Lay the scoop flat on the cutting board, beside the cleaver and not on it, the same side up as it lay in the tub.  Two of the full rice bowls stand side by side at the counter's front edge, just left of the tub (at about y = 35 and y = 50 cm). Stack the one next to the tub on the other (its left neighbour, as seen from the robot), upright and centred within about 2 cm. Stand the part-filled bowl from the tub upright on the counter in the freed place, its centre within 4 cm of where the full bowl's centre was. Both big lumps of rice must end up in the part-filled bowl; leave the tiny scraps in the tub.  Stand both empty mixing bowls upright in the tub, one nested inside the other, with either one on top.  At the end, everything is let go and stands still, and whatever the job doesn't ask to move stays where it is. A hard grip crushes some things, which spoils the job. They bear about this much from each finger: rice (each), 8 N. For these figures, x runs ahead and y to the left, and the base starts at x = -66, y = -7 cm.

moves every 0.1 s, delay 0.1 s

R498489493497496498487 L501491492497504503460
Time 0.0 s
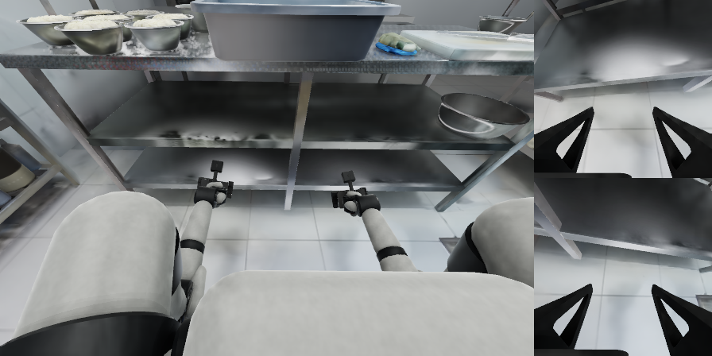C546 R587661379514570570598479502089e577602264 L448652387491563577598518498089e454602266

R496480486493491496487 L503481484494509506460
R495470481492487494493 L504472479492513508460
R496470475490486493500 L505472475490515509473
R495470473489485493500 L506471474490515509490
R496469474489485493500 L504472473490515509500
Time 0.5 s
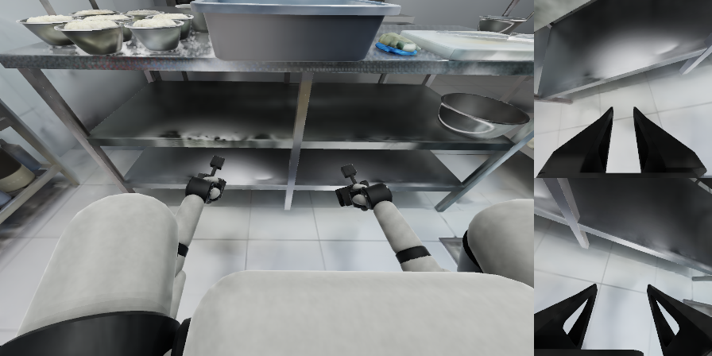C546 R583646371506578563593473526075e589597260 L449640376495573569593528477028e442598263

R496468475489485492500 L505471474490515509500
R496464478490485492500 L504470475490515509500
R497462479490485493500 L505469475490515509500
R498463478490485492500 L504470474490515509500
R497463478490485492500 L504470474490515509500
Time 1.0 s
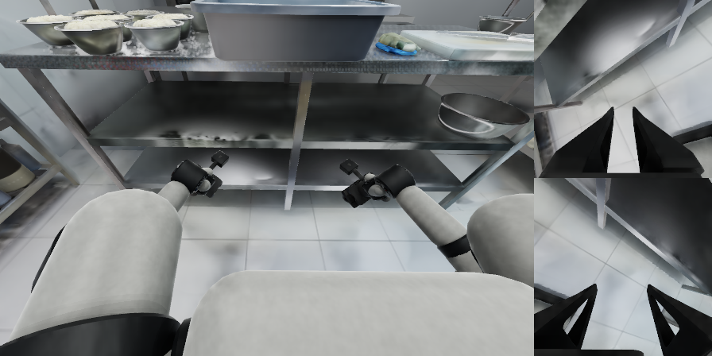C546 R580630358500588548578471555075e606581261 L451625364500583556579534449028e425583262

R497463478490485492500 L503470473489514510500
R499462478490486492500 L503470473489514510500
R499462478491486492500 L503468474490515509500
R499462478491486492500e515427509 L500469473490514509500e480430506
R498462478491486492500e508424507 L497471473490514510500e485426503
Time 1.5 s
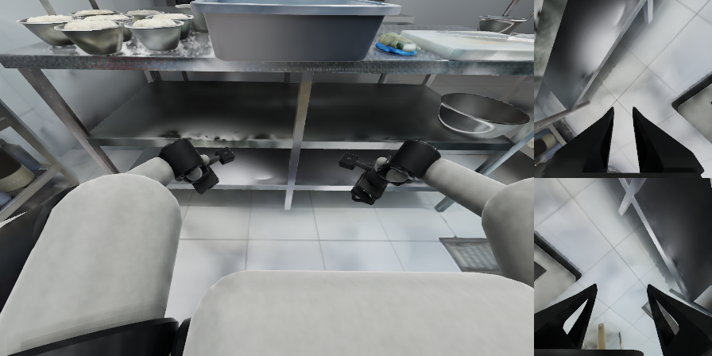C546 R575614344498596528557478579075e617554265 L454612349500593538558531425028e413557265

R500456485493486491500 L491470477492514511500
R498456486494486491500 L490470478493514510500
R491461484495484494500 L487475476494513509500
R489465485496484495500 L484475476495512509500
R491469486497484497500e494458486 L474474473502511507500
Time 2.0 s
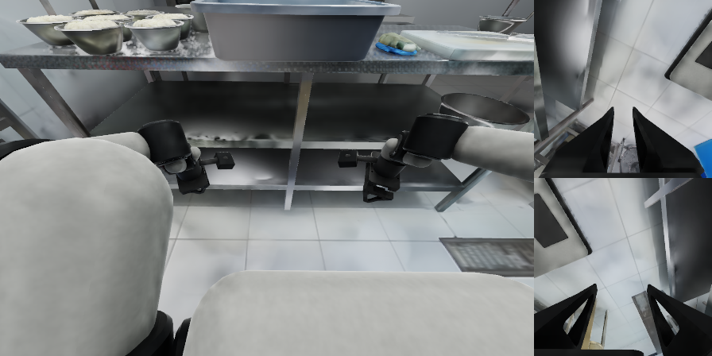C546 R571597334503599515531485594075e618527264 L451602336493597525533526409028e411525258

R488473486497482499500e494460481 L468474469508511504500
R491471489499483499500 L453478467510508504500
R492473490499484498500 L450482470510508504500
R489480485498484499500 L449489468509508504500
R487483485497485500500 L449494464508508503500
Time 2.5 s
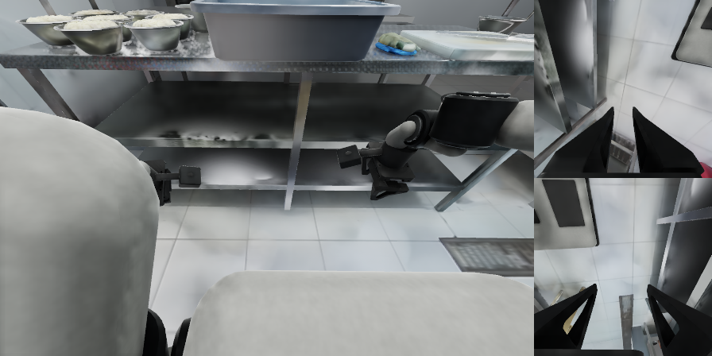C546 R563586326498600509498491600075e616513257 L434594321498592540512540409028e420500232

R495489492499492499500 L447494466507507504500e525487459
R500494498 L451494467507507503500e519495466
Re494491497 L466491479507506502500
Re493489497 L475492485505504502500
R502494507 L489499490
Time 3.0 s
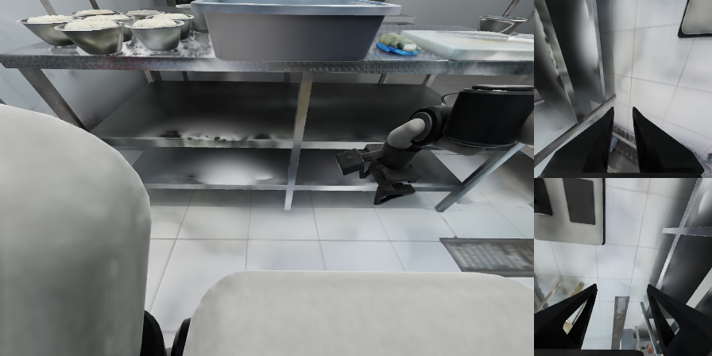C546 R563585322499600505492494600075e614509253 L413592308501587550500550413028e429494218

R500494507 L496500495
hold
hold
hold
hold
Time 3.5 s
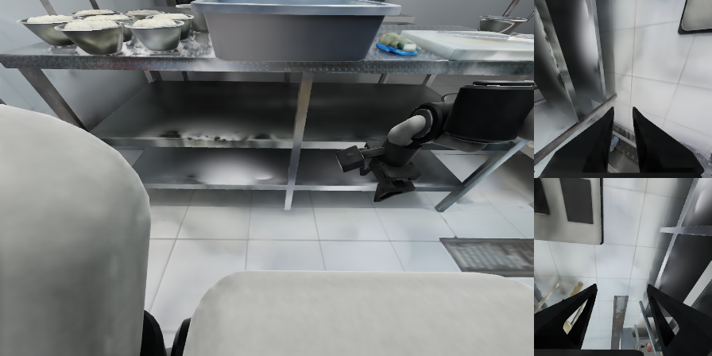C546 R562583324499600508491492599075e614508253 L412592307501587550500550413028e429493218

hold
hold
hold
hold
R499493499e500493500 L501493500e500493500
R499486499e500486500 L501486500e500486500
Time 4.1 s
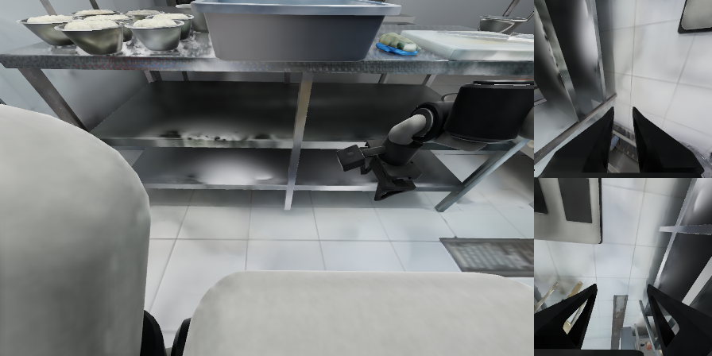C546 R563583324499600508492492599075e613507253 L412591306500587550500550413028e430492217

R500481501e501481501 L499482501e498482500
R500480500e501478502 L499480501e496478501
R500479500e502477503 L500480500e495478500
R499479498e503476504 L501479500e494477500
R500479498e503477503 L500478501e495476501
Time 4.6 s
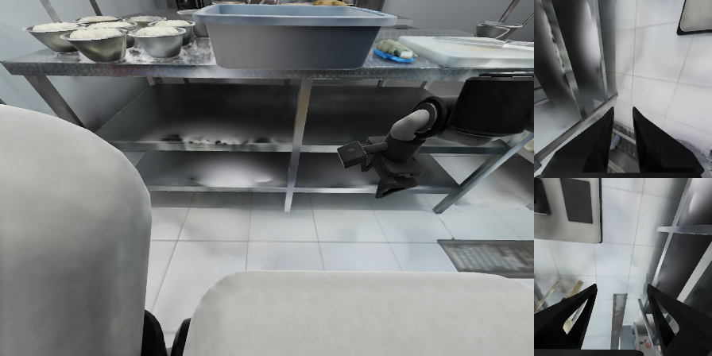C546 R563581324499600508491492599075e613506251 L414590305502587550500550413028e432491216

R499478498e502477502 L496476502e497476501
R500479499e502477502 L497479501e496478500
R500479498e502476503 L501480500e495477500
R500479498e502477502 L499477502e497477501
R500479499e502477502 L498479500e496477500
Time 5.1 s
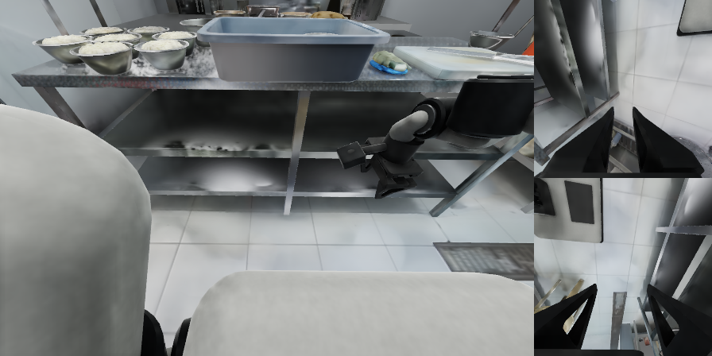C545 R564585328499600509490491599075e615510256 L413593308499586550500550414028e434495218

R500479498e502476503 L501480499e495477500
R500478499e502476502 L500477502e496477500
R501478500e502477503 L498479501e495477500
R500479498e503476504 L501480500e494477501
R500479498e502476503 L499477502e495476500
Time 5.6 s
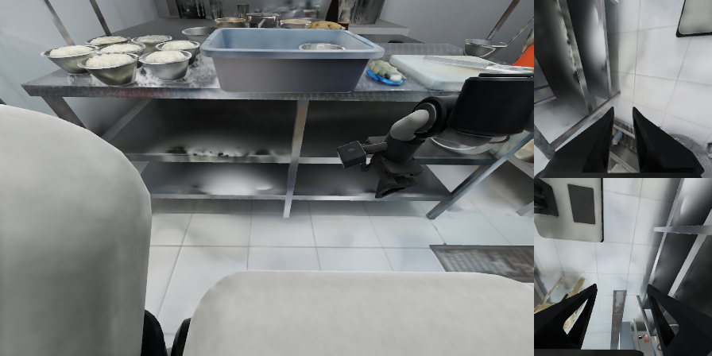C545 R562579324499600509492491599075e612504251 L413588307502587550499550413028e430489218

R499478498e501477502 L496476501e498477500
R500478499e502477502 L498479500e497478500
R501479499e502477503 L501480500e495477501
R500479499e502477502 L499477502e496477501
R500479499e502477502 L498479500e496477500
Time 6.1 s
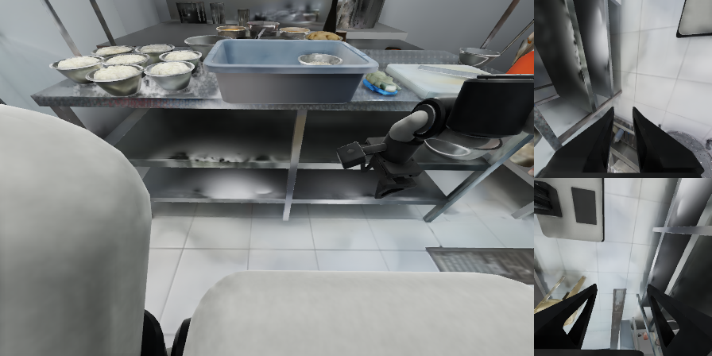C546 R563580327499600509488490599075e616506256 L413588304498586550501551414028e435491215

R501479498e502476503 L501480499e495477500
R501479498e502476502 L499477501e496477501
R501479499e502477503 L498479500e495477500
R500479498e503476504 L501480500e494477501
R500479498e502476503 L500478502e495477501
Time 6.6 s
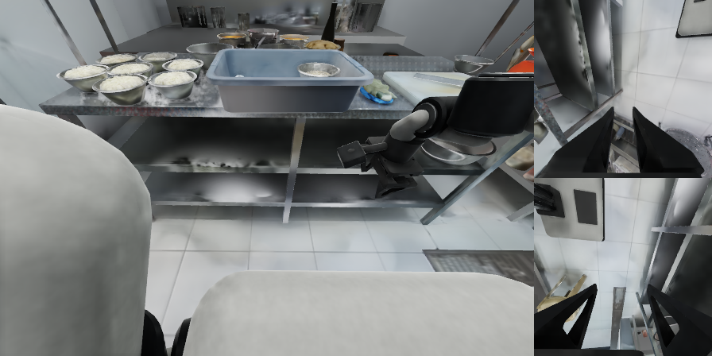C546 R564580327499600508491492599075e615505254 L415588307501587550500550413028e433490218

R499478498e501477502 L497476502e497477500
R500479499e502477502 L497479500e497478500
R501479499e502477503 L501480500e495477501
R500478500e502477502 L499478501e496477501
R501478500e502477502 L498479500e496478500
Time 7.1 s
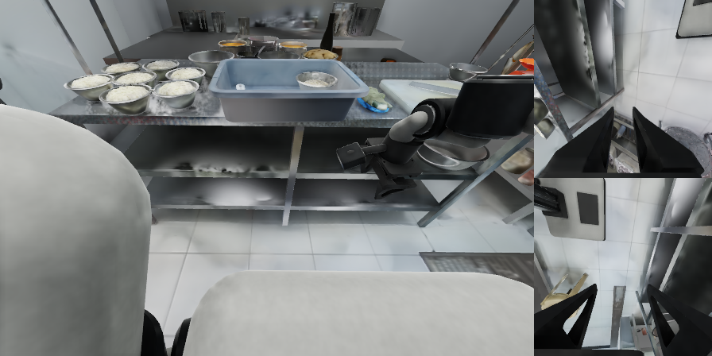C546 R564578324499600509491491599075e615504252 L414586305499586550499550414028e433489215

R501479499e502476503 L501480500e495477500
R501479499e502476502 L499476502e496477501
R500479499e502477503 L498479500e495477500
R499479498e503476504 L501480499e494476500
R500479498e503476503 L500477502e495477501
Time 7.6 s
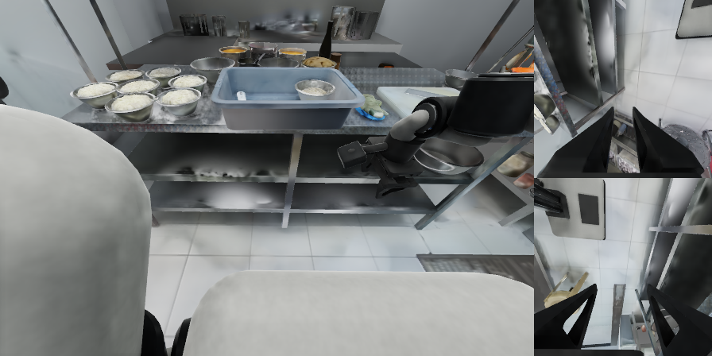C546 R563580325499600508491492599075e613505253 L414588306502587550500550413028e432490217

R500477499e502477501 L497476502e497477501
R500478499e502477502 L497479500e496478500
R500479498e502476503 L501480500e495477501
R499478498e502477502 L499477502e496477501
R500479499e502477503 L498479501e496478500
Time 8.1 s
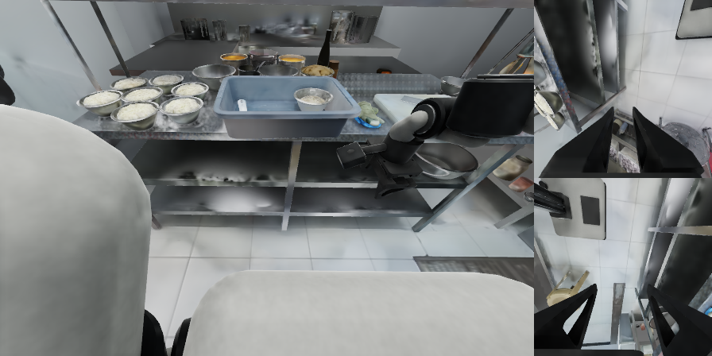C546 R560579326499600509492491599075e610505253 L409587310500586550498550414028e428490220

R500479498e502476503 L501481499e495477500
R500478498e502476502 L499477501e496476501
R501479499e502477503 L497479500e495477500
R500479498e503476504 L501480500e494477500
R499478499e502476503 L500477502e495477500
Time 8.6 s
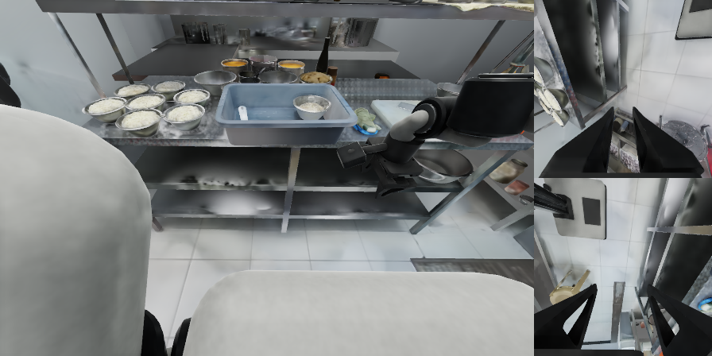C546 R566580325499600508491492599075e616505252 L417588306502587550500550413028e435490217

R499478498e501477502 L497476502e498476500
R500479499e502477502 L498479500e497477500
R501480498e502477503 L501480499e495477501
R500478500e502477502 L500478502e496478501
R500486500e502485503 L498487501e496485500
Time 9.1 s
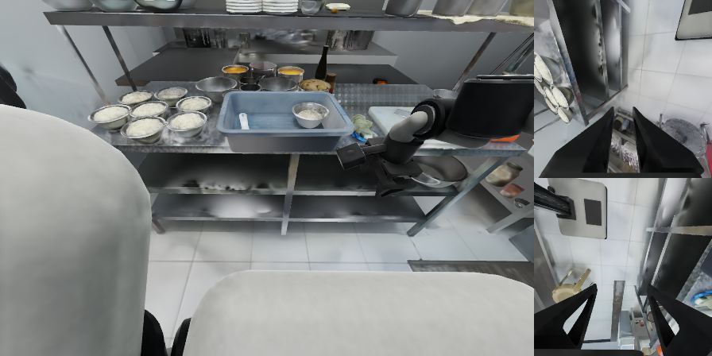C546 R562579325499600509491491599075e612506253 L411587308500586550498550414028e430491218

R501493499e502490503 L501495500e495491501
R501499497e502496503 L500498501e495496500
Re502497503 Le496498500
R500501498e502498503 Le496498500
hold
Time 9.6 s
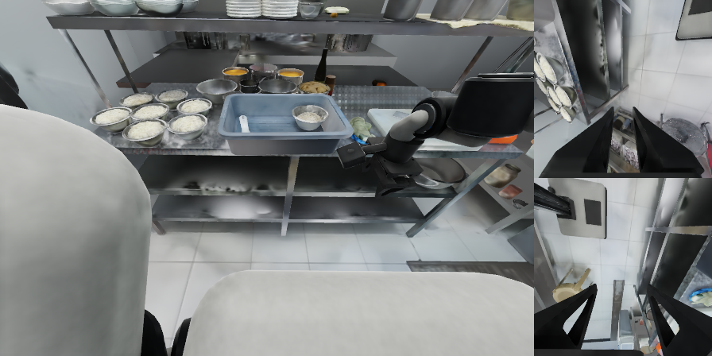C546 R561582326499600509491491599075e612507254 L412590308501587550499550413028e430492218

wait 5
B505500500
B510499501
B514499501
B518499501
B518498501
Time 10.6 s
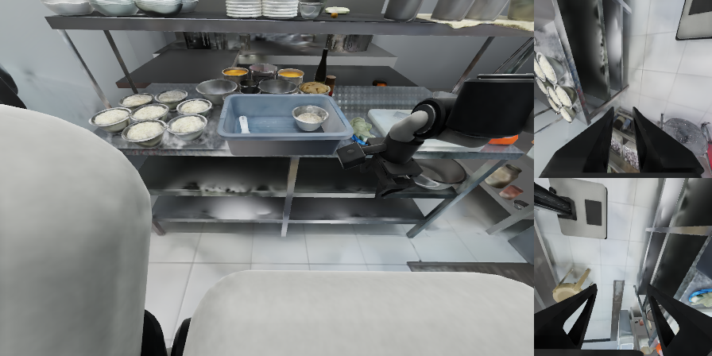C546 R561582327499600508491492599075e612507255 L412590309501587550499550413028e430493219

B519498501
B519498501
B519498501
B519498501
B518497501
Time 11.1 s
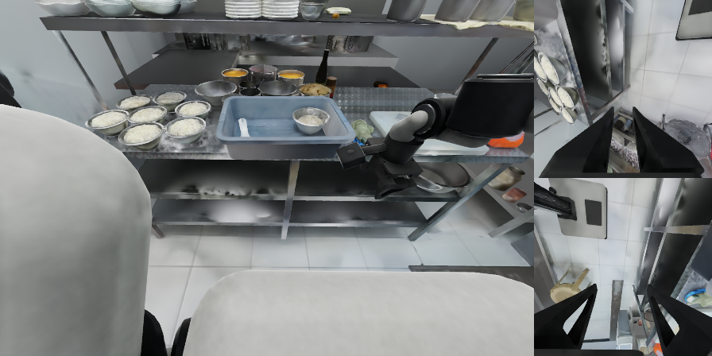C546 R561583326499600508491492599075e612508254 L412591308501587550499550413028e430493219

B518497501
B518497501
B519498501
B519498501
B519498502
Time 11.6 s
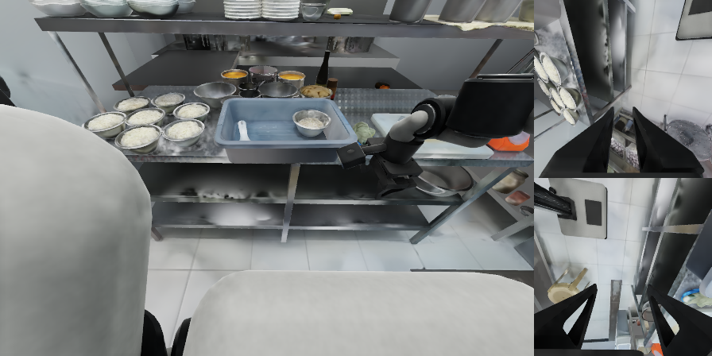C546 R564582326499600508491492599075e615507254 L414591309501587550499550413028e432493219

B519498501
B518497501
B518497501
B518497501
B519498501
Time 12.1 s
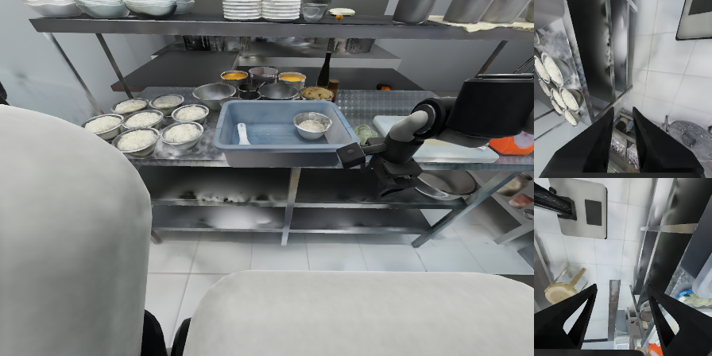C546 R562582325499600508491492599075e613507253 L413590308501587550499550413028e430492218

B519498501
B519498502
B519498502
B518497501
B518497501
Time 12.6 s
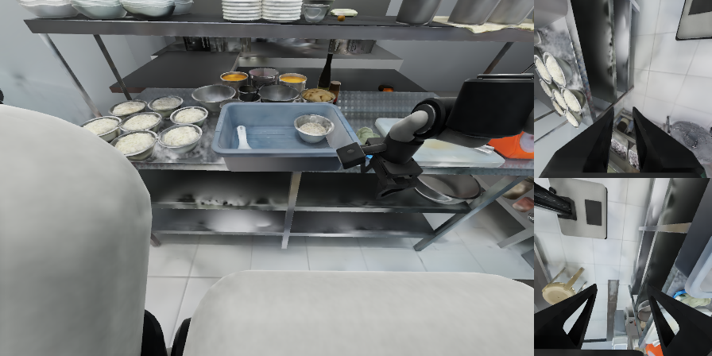C546 R561585326499600508491492599075e612510254 L411593309501587550499550413028e429495219

B518497501
B519498501
B519498501
B519498501
B519498502
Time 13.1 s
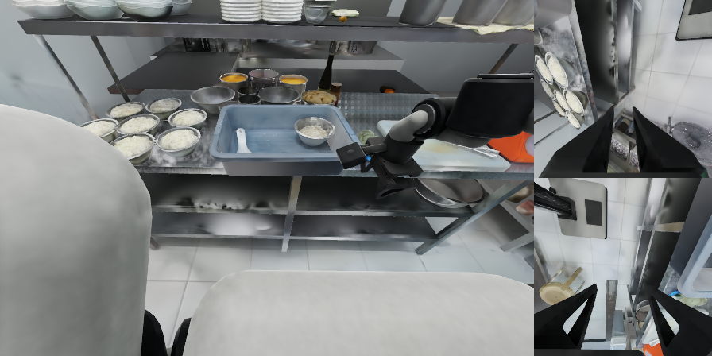C546 R564584324499600508492492599075e615509252 L414592308501587550499550413028e432494218

B519497501
B518497501
B518497501
B518498501
B519498501
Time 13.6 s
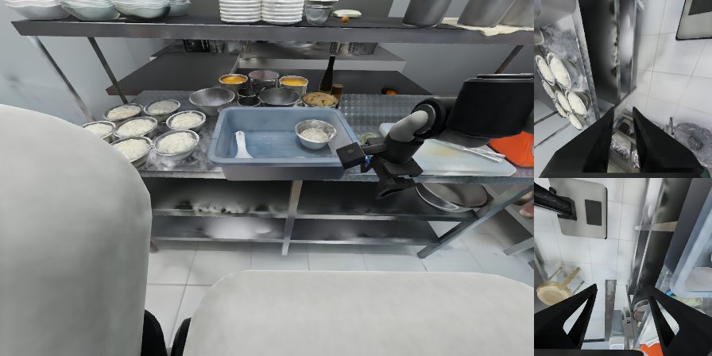C546 R565582324499600508492492599075e616507252 L415590308501587550499550413028e433492218

B519498502
B519498501
B519497501
B518497501
B518497501
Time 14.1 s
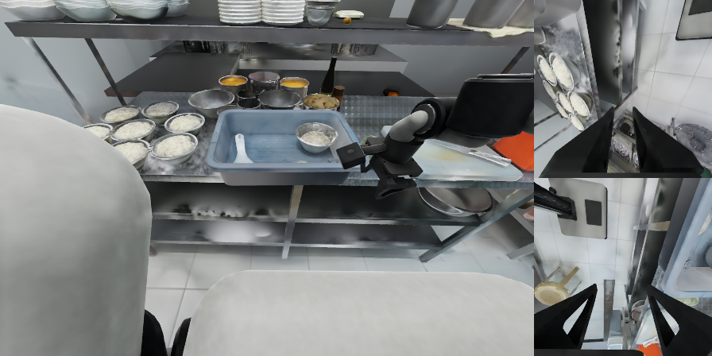C546 R556582325499600508490492599075e607507254 L407591307500587550500550413028e425493217

B518498502
B519498502
B519498501
B519497501
B519497501
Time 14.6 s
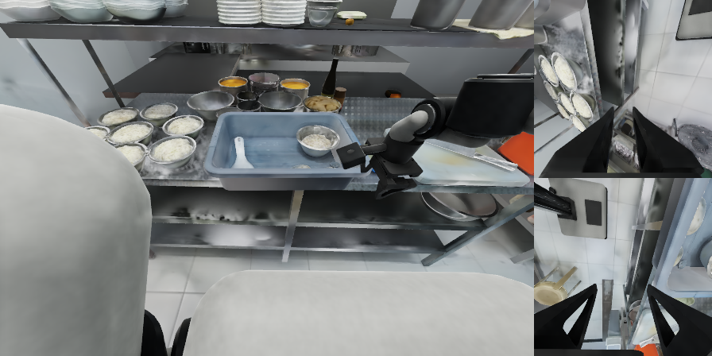C546 R561583325499600508491492599075e612508253 L412591307501587550499550413028e430493217

B518497501
B518498501
B518498501
B519498501
B519498501
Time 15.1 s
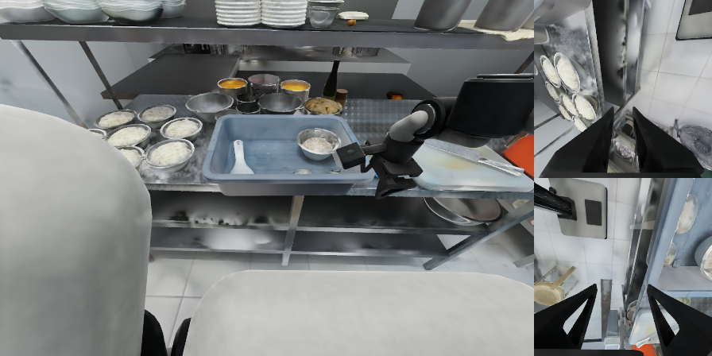C545 R567580325499600508492492599075e617505253 L417588310501587550498550413028e434490220

B519497501
B519497501
B518497502
B518498502
B518498501
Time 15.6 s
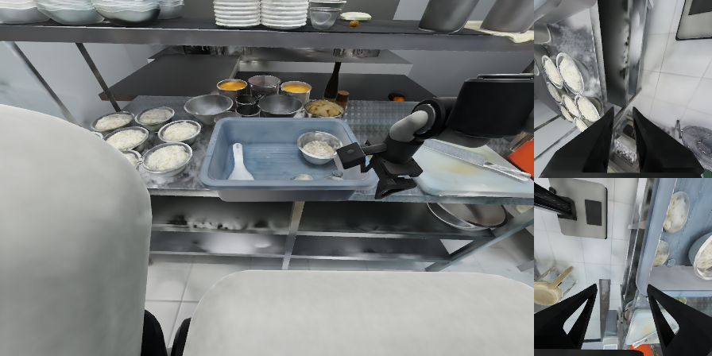C546 R562584328499600508491492599075e612509256 L412592310501587550499550413028e430494221

B519498501
B519498501
B519497501
B519497501
B518497501
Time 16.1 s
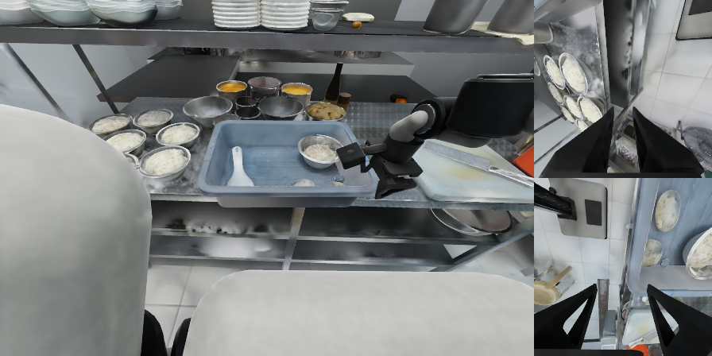C545 R562583324499600508491492599075e613508253 L413591306501587550499550413028e431493217

B518498501
B518498501
B519498502
B519498502
B519497501
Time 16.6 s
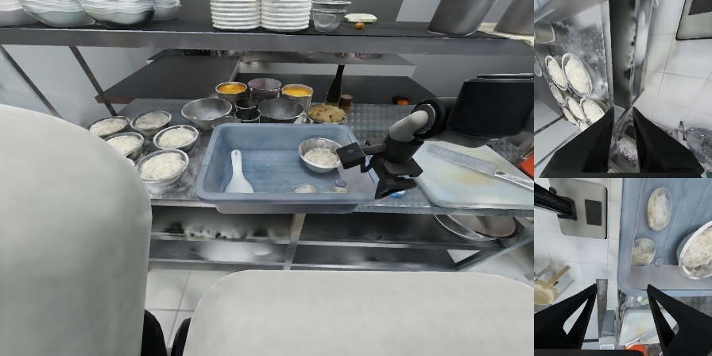C545 R563581327499600508491492599075e614506256 L413590310501587550499550413028e432492220

B519497501
B518497501
B518498501
B518498501
B519498501
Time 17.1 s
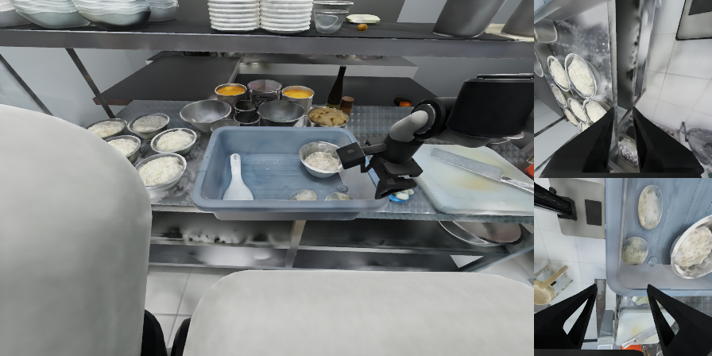C546 R564584324499600508492492599075e615509252 L415593308501587550498550413028e432495218

B519498501
B519497502
B519497502
B519497501
B518498501
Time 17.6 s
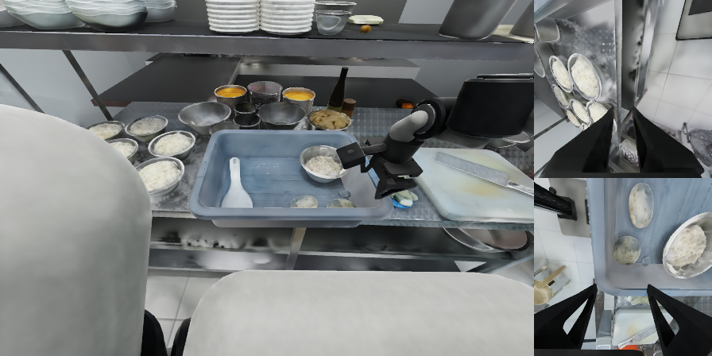C546 R563582325499600508491492599075e613507252 L413591308501587550499550413028e431493218

B518498501
B518498501
B519498501
B519497501
B519497502
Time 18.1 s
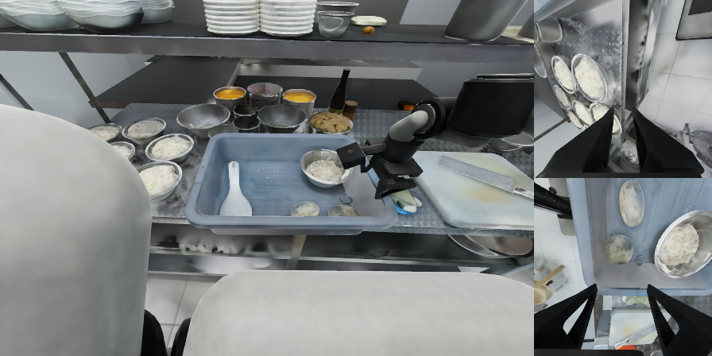C546 R561584327499600508491492599075e612509255 L411592310501587550499550413028e429494220

B519497502
B518498501
B518498501
B518498501
B514498501
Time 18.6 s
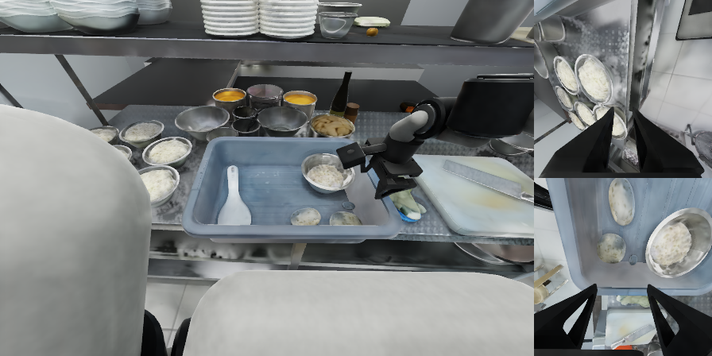C545 R561582326499600508491492599075e612507253 L412590309501587550499550413028e429492219

B509498501
hold
hold
hold
hold
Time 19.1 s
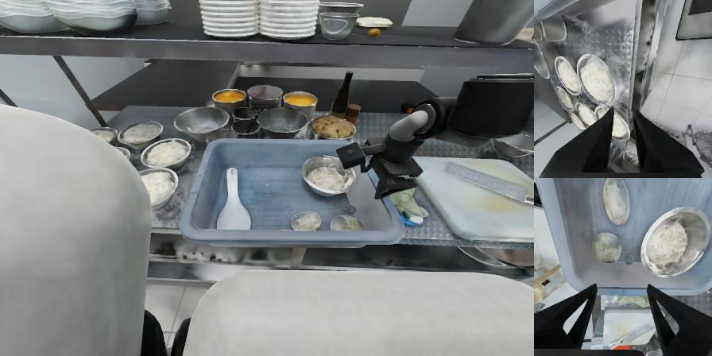C546 R563581325499600508491492599075e613507257 L413590307500587550499550413028e430493220

R486503500498499500500 L497506508501501500500
R472508499497497500500 L494514516
R455513499495494500500 L491521524502502501500
R450515499494494499500e480508551 L490523528503503500500
R448519498494493499500e474508553 L492520524502503500500
R451518500496493499500 L495517519
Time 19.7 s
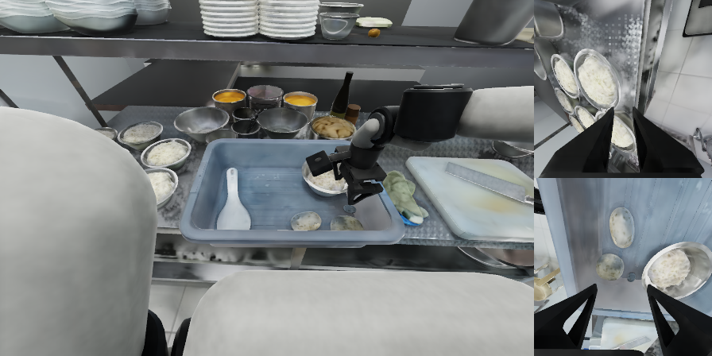C546 R544589324500600499484502599075e608513273 L409599317502585552497552415028e423497228

R461524498496493499500 L498507511
R472534493494494499500 L498501505
R484536492495496499500 L498498501
R491530496497497499500 L498498501
R497517498 L498498501
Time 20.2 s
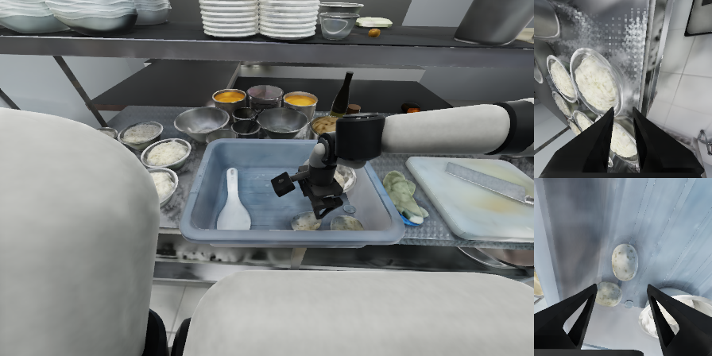C546 R530602321502600491474509596075e599520288 L409602320503585552496552415028e421500232

R499506501 L498498501
R501500503 L498498501
R501500503 L499498501
R501500503
R501500503
R501500502
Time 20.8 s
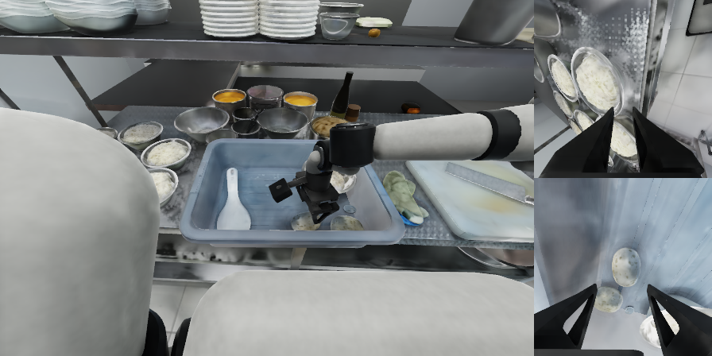C546 R530604321502600491474509596075e599522289 L409602320503585552496552415028e420500233

hold
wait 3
R500508501505498502500 L500507505
R499516502510497503500 L500513509
R498520495505497503500 L502518512501501499500
R500520495 L504519512
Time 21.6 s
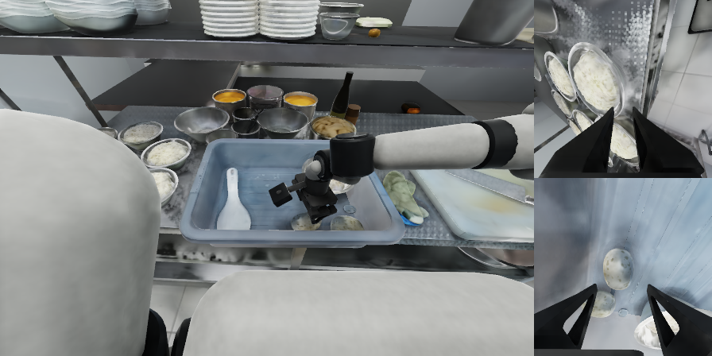C546 R530609322500600500471500596075e599525289 L408605323502585553496553416028e419503236

R500518499 L502518511
R500520499 L502517511
R499519497 L502510508
R497518497 L502504503
R499510498e496503504 L501501500500500500472
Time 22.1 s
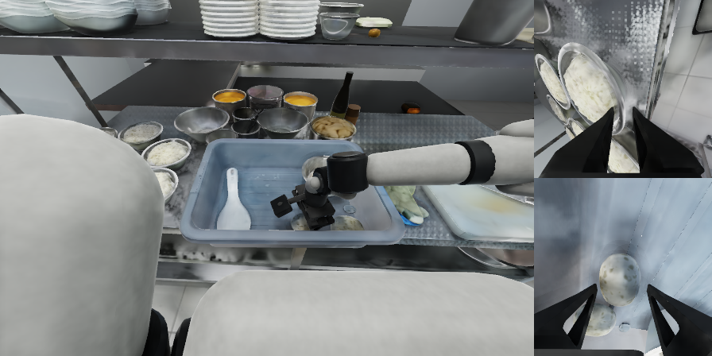C546 R531618323500600501472499596075e599530290 L408612327503584554496554416028e416507241

R498503498e497498502 L500500500500500500472
R499499499 L501500500500500500486
R499498500 L501500499499500500491
R499498500 L501500499499500500491
R499498500 L501500500500500500491
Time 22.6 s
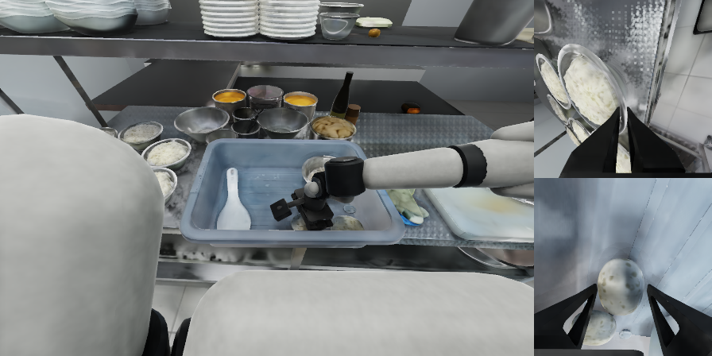C546 R530620322499600500471500596075e599531291 L408611327503584554496554416010e416507241

R500498500500500500482
R500499500500500500482
R500499500500500500492
hold
hold
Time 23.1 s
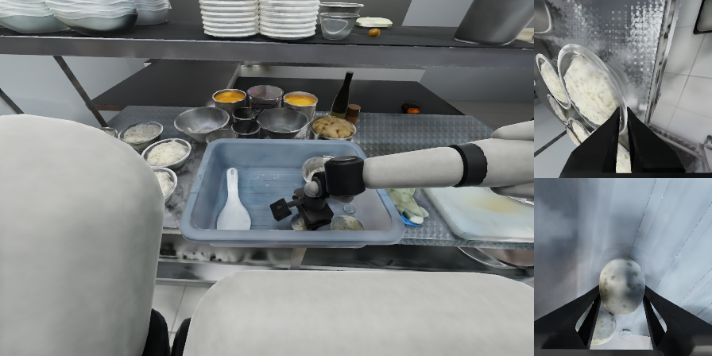C546 R530620322499600500471500596058e599531291 L408611327503584554496554416010e416507241

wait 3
L499487500
L499474499
R500485500 L499459500
R500472500 L498447506503500501491
R498459500 L496443508504501501491
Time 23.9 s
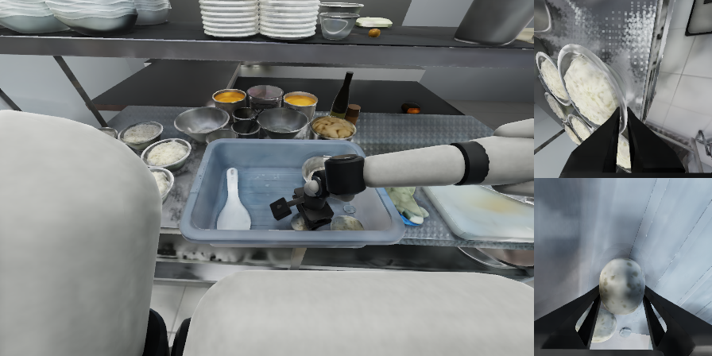C546 R530615321499600499470500596058e599528290 L408602324502587550498550413010e419502236

R501456503 L493444507504501500491
R504459510500499499500 L477457500503501501491
R507462517500498499500 L464467495503501501491
R511473529500492500500 L452481491
R516484540501488500500 L449489489503499501491
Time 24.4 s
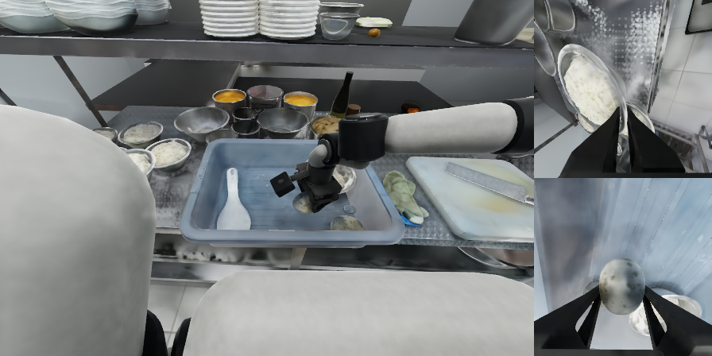C546 R530597328498600498464501593058e600517286 L396587322503586551496551414010e422498230

R520494546501488499500 L453494491503499501491
R518498545501489499500 L457494494503501500491
R517502544500489499500 L458493496504502500491
R516505541499488499500 L455493495504501501491
R513505540499487499500 L464498497503501501491
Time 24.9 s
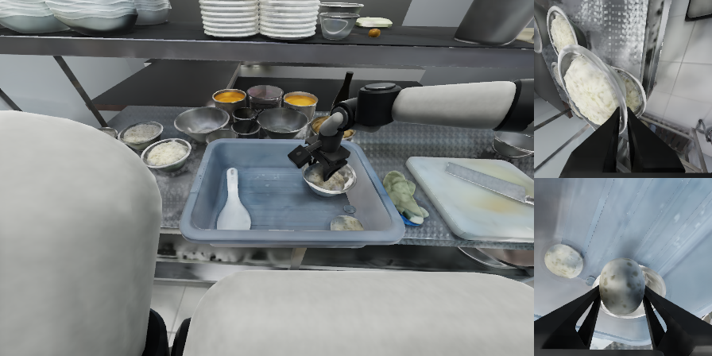C546 R540595352499600500445499583058e600518287 L372588314502586551497551414010e419501236

R513504541499488500500 L474502503503501501491
R511505532499490500500 L491499508504502500491
R509505524499493499500 L499494510504501499491
R504505510499496499500 L500488508504501500491
R500503503 L499487507504500500491
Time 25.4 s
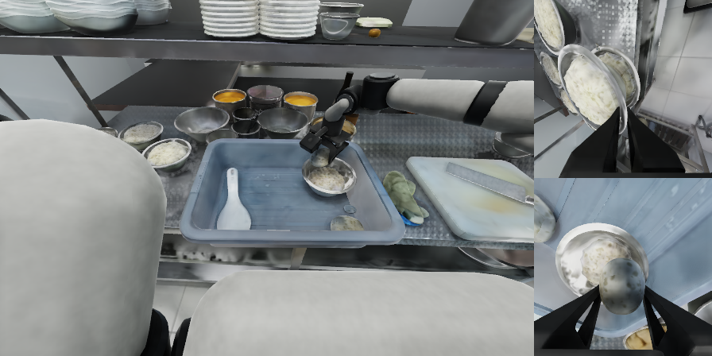C546 R546596367499600500433499574058e596523293 L366592313502587550497550413010e416505241

R499502499 L499487507504500500491
L499487507504500500491
L499489506504500500491
L498492504
L499496501
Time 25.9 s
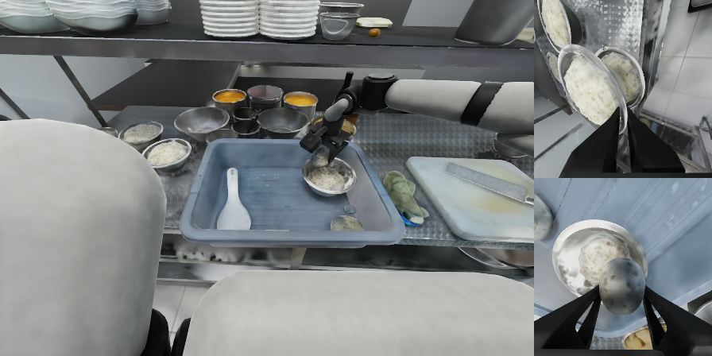C546 R545596367499600500433499574058e596523293 L366590314503585553497553415010e416505241

L499498500
L499498501
hold
hold
hold
hold
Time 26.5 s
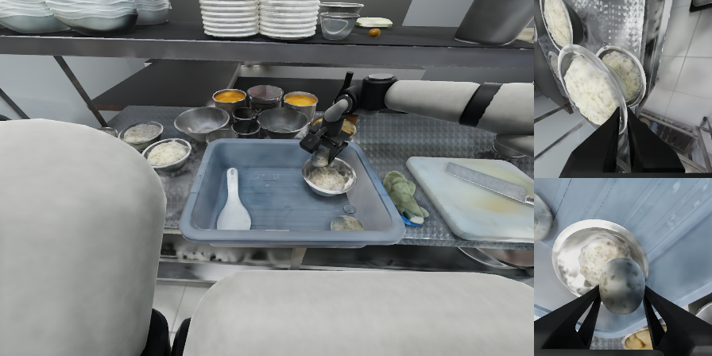C546 R545596367500600500433500574058e596524294 L365589314502585553497553415010e416505242

R499505500 L501505501
R499511501 L501512501
R499515501 L500518499
R500516501 L500522496
R502516502 L499516494497500501491
R502517501 L500508495
